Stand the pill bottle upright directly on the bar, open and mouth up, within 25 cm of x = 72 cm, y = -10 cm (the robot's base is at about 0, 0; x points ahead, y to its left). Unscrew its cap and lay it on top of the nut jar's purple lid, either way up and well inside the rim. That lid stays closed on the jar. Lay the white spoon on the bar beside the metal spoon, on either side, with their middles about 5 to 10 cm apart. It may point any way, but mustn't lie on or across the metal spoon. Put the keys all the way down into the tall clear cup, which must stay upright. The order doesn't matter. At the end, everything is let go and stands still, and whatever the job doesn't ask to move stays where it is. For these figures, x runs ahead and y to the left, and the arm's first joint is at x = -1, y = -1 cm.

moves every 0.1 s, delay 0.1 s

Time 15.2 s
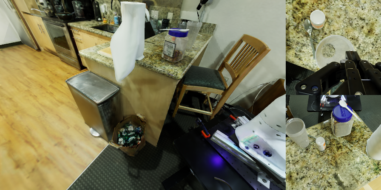C542 R596515494471593521521485597006e628472362

R491483493502505506494
R490482491502502505494
R491482490502501504494
R491482489502501504494
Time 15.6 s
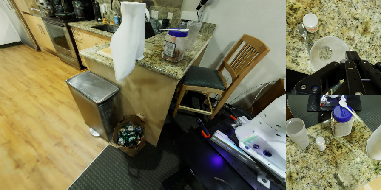C542 R597515496469592524527485595006e628471362

R493484489501500503494
R496489491
R499495495
hold
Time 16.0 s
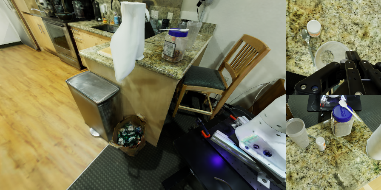C542 R594511494467591525528484595006e628469359

R501504501
R500504502
R500502503
R499500503
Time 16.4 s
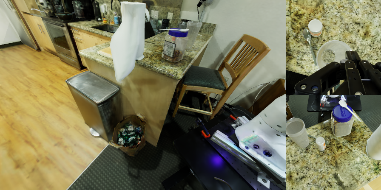C542 R595511493467591525529485595006e628469358

R499500504
R500500504
R500500504
R500500504
R500499504
R500499503
R500499503
hold
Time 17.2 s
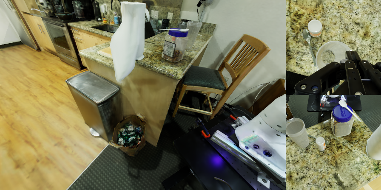C542 R594511493467591525528485595006e628469359

hold
hold
R501500498
R501500498
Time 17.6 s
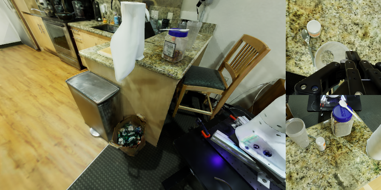C542 R594511494467591525528484595006e628470359

R501500498
R496500496496500501494
R490501495492500502494
R490505496492501503494
R493510500495502502494
R497518502497502502494
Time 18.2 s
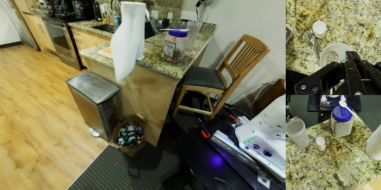C542 R593512492466592520526489596006e628471361

R499523500498502501494
R500527498498502502494
R500530496
R500532495
